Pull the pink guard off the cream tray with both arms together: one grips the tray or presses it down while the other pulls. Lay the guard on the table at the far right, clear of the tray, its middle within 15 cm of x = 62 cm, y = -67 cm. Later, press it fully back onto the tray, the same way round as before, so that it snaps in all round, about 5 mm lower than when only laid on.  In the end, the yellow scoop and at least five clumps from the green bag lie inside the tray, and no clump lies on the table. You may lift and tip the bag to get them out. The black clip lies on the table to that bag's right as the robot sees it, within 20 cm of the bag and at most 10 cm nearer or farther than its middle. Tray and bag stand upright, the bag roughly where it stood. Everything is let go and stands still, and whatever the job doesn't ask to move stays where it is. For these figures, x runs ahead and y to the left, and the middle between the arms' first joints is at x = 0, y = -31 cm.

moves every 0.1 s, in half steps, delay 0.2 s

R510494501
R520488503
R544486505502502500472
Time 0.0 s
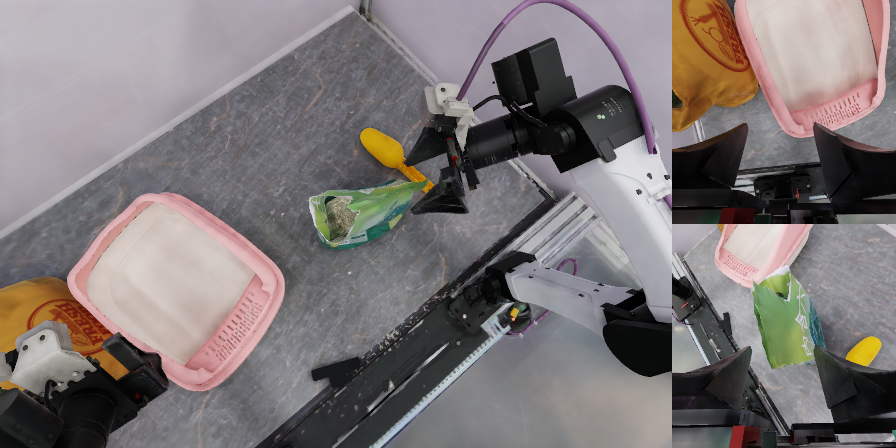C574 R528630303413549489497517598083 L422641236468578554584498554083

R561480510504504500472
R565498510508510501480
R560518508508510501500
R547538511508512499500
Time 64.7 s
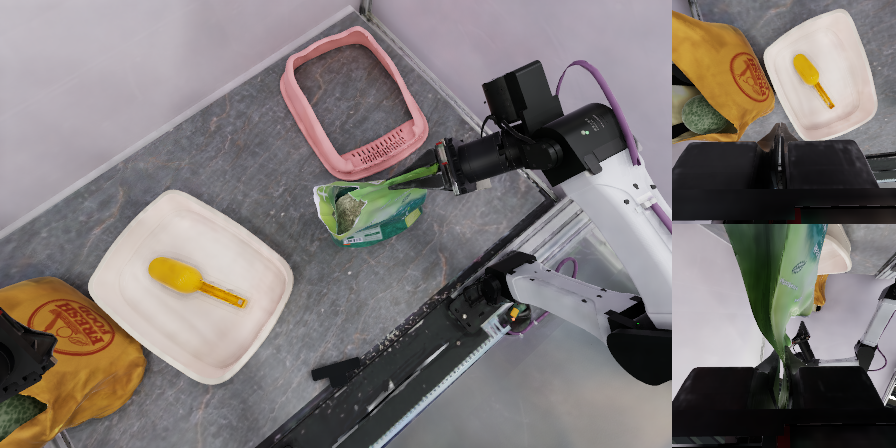C574 R520625301419558489525517405007 L407619249468581550586503551000

R491448489509492521495
R491458487507492518495
R495468488503492516495
R497478490501494512495
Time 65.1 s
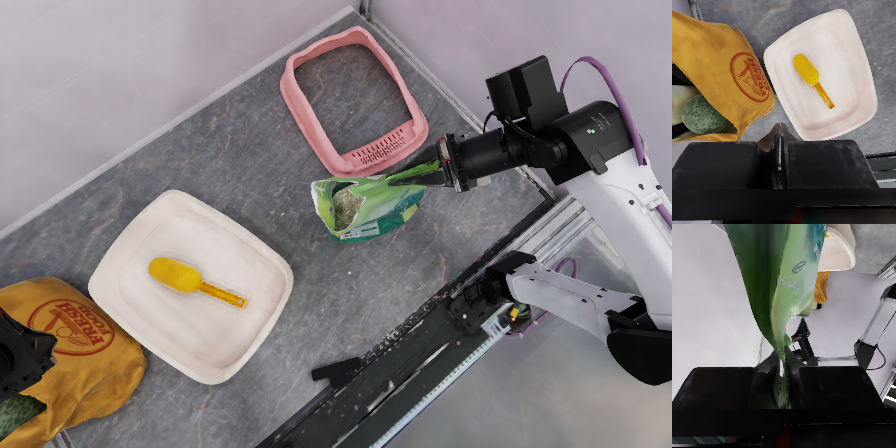C574 R520620301416554491526523406007 L407619249468581550586503551000

R499488492499496508495
R498496496
hold
R500504502
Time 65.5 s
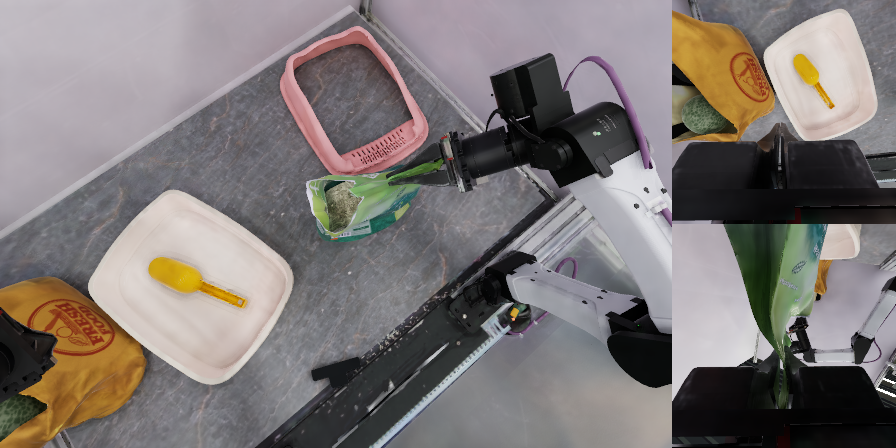C574 R519617300414550489527525407007 L407619249468581550586503551000

R500506502
R500508502
R500508502
R500508502
R500508502
R500508502
R500508502
R494502502504498496495
R486498501510496497495
R468488502524490498495
R453480507536488498495
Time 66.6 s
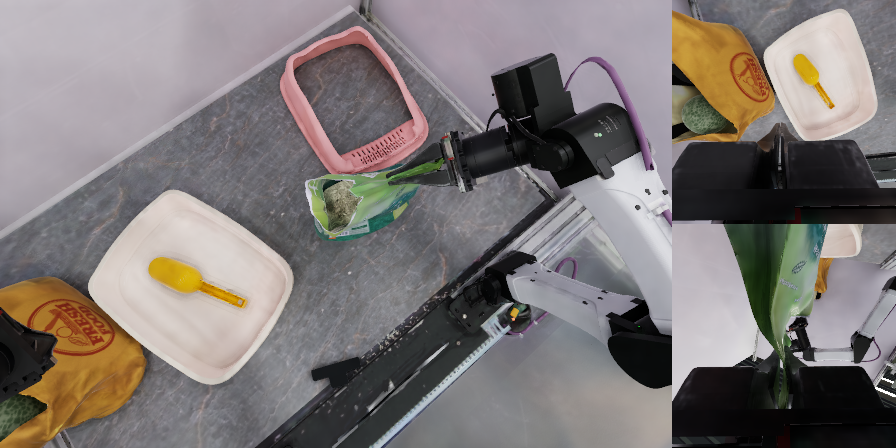C574 R518617298414549487529526408007 L407619249468581550586503551000

R441470516550488501495
R432462524560490506495
R428462528567492510495
R424462531571494513495
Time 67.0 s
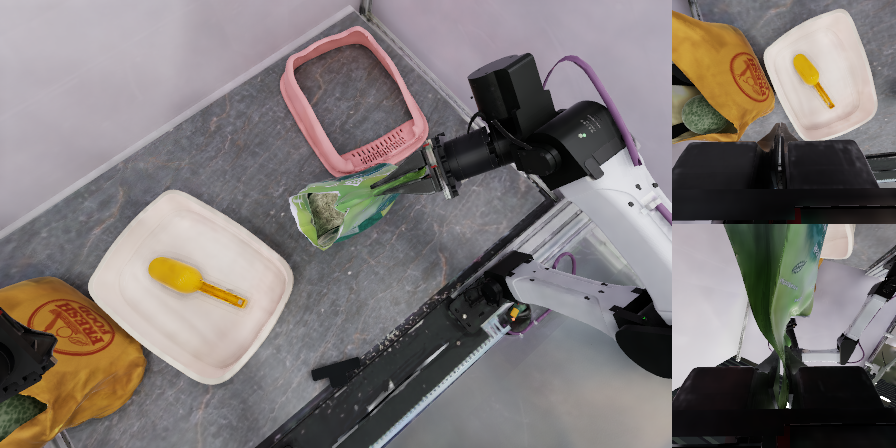C574 R510615295415551484539539417007 L407619249468581550586503551000

R422466533573496517495
R418466537577498521495
R417468539580500527495
R413468541582500531495
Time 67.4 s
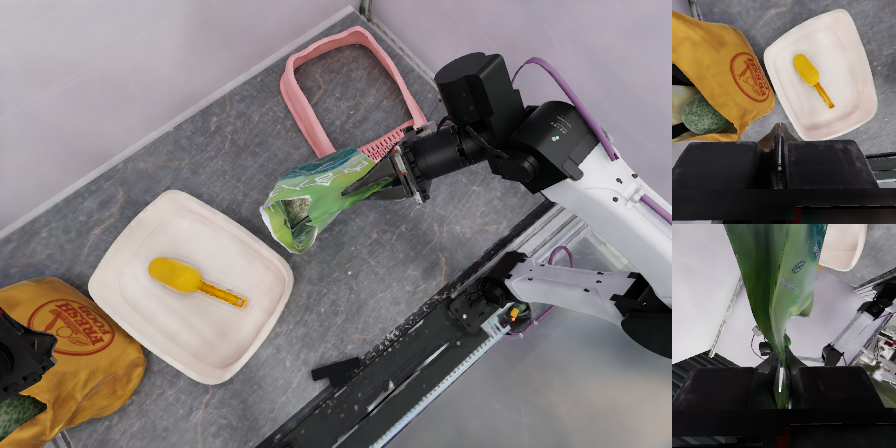C574 R501615293415551485545553428007 L407619249468581550586503551000

R413476541584502533495
R411486542586502533495
R411496542586504535495
R409496546586506537495
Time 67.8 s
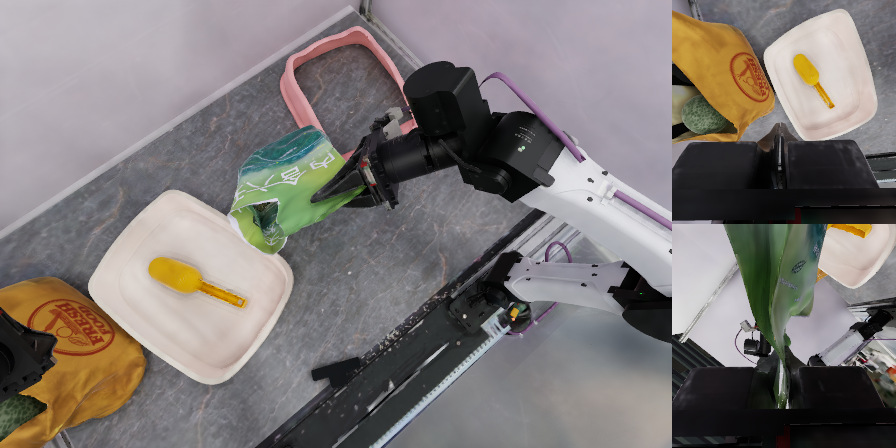C574 R490615291412546489544573447007 L407619249468581550586503551000

R409492546588506542495
R409482546591506546495
R411476546593506550495
R411470544595506554495
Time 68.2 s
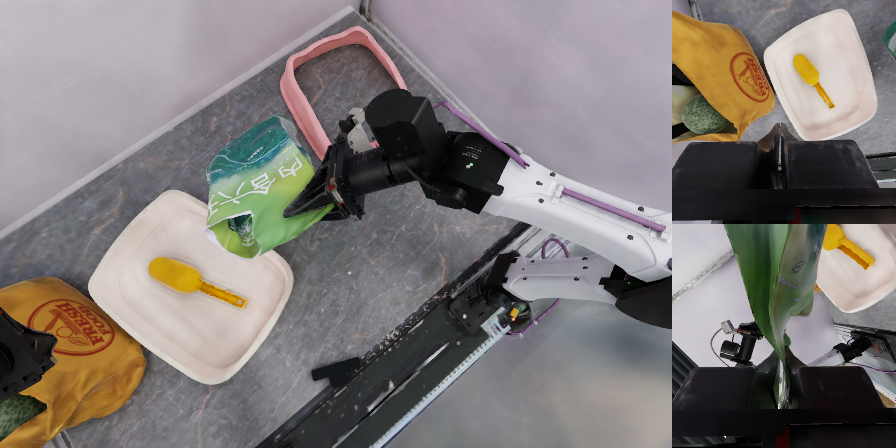C574 R480624289410542491543584467007 L407619249468581550586503551000

R413468545595508556495
R415466545595508558495
R419464545594508560495
R423462545594508562495
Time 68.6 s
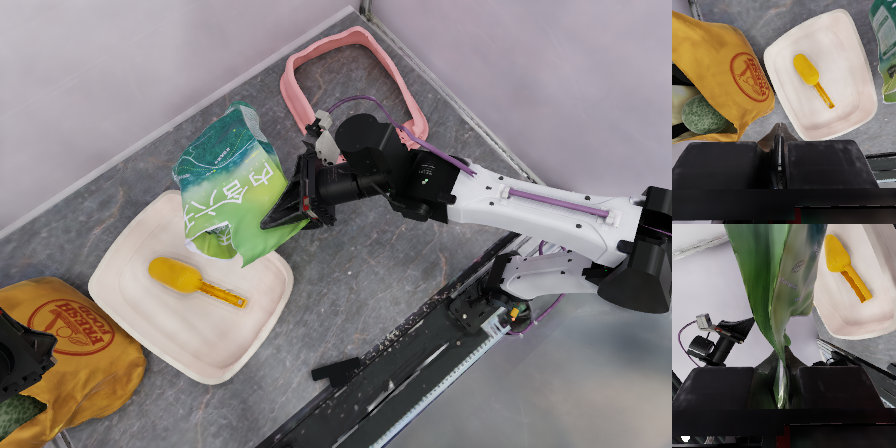C574 R470633288407535492536593492007 L407619249468581550586503551000

R427460543596510562495
R431456542596510564495
R437454540596510566495
R439454540596508568495
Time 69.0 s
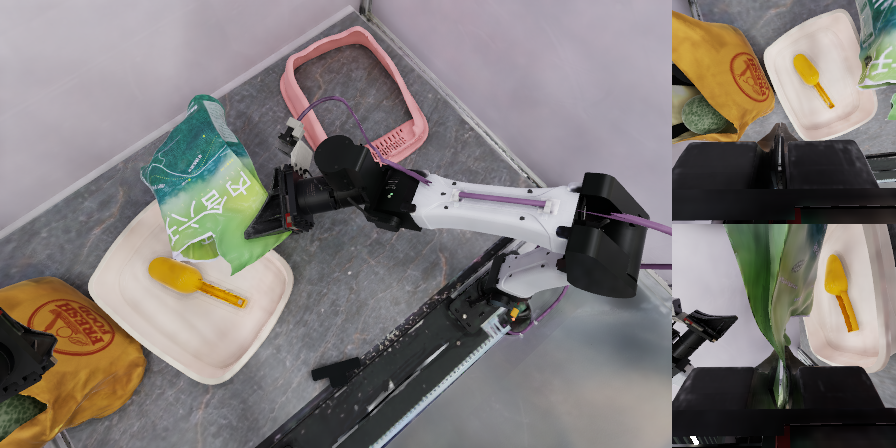C574 R462643287404528491526595517007 L407619249468581550586503551000

R443456541594508568495
R447456539594508568495
R452462533592506568495
R454466527592504568495
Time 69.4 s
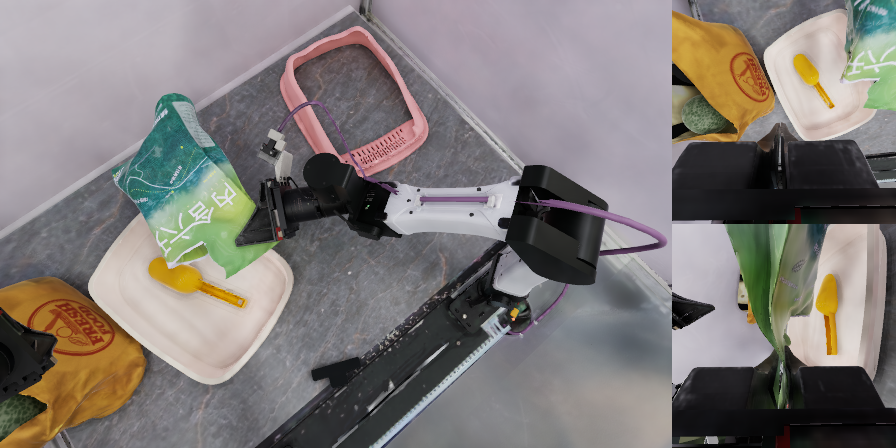C574 R456652287402519489513590543007 L407619249468581550586503551000

R456466527584502565495
R462462526576504561495
R468444528564508558495
R472436530557512554495
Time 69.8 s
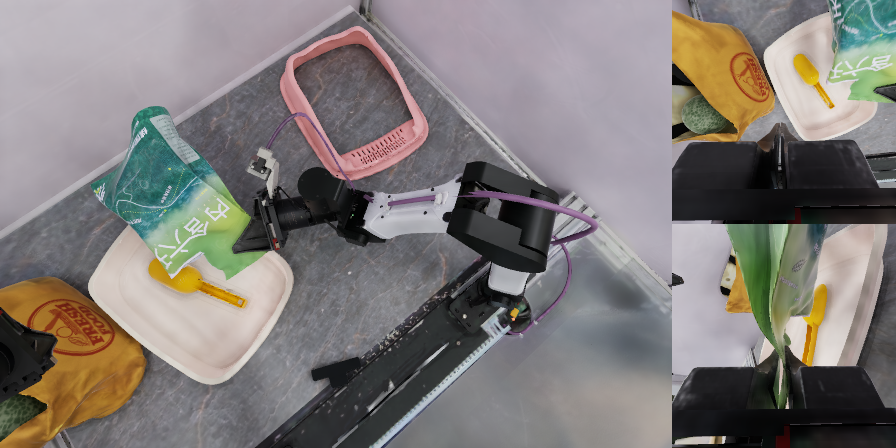C574 R452664286402512483498577564007 L407619249468581550586503551000

R472432530551512551494
R472430536547516551494
R473426540541518549494
R474428538537518546494
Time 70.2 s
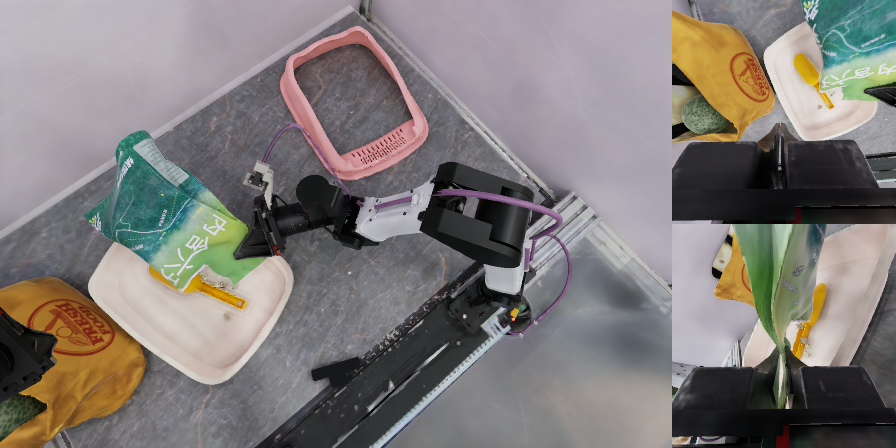C574 R451668285403509479491570571007 L407619249468581550586503551000

R474430538533518544494
R474432538533518542494
R474432538533518542494
R472432538532518540494
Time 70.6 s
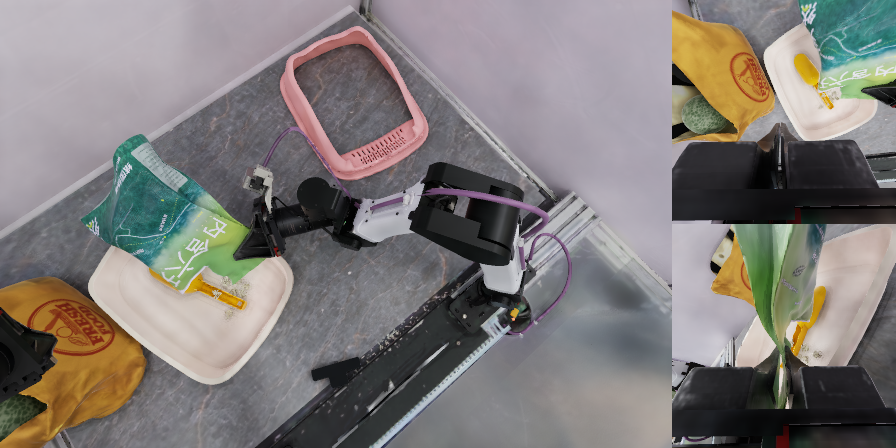C574 R451670284403508477488566574007 L407619249468581550586503551000

R472430538531520542494
R471424540529520542494
R471418540529520542494
R471414540529520542494
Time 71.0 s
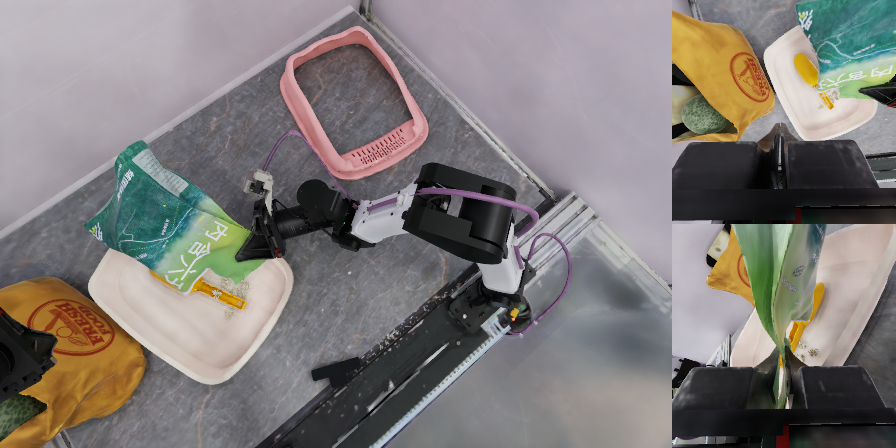C574 R451672284403508476487565575007 L407619249468581550586503551000

R471412540527520542494
R471412540527520542494
R471412540527520542494
R471414540526520540494
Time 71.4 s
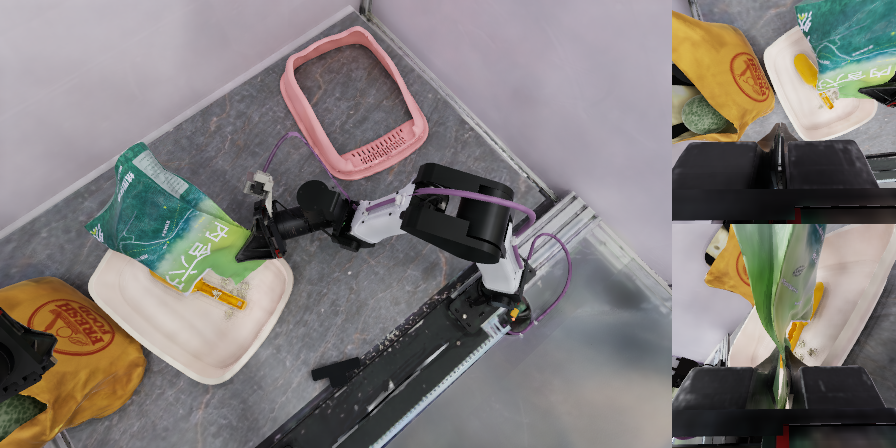C574 R451673284403508476487564576007 L407619249468581550586503551000

R474418536522520537494
R480428531516518533494
R489444523510514525494
R495460514505508516494
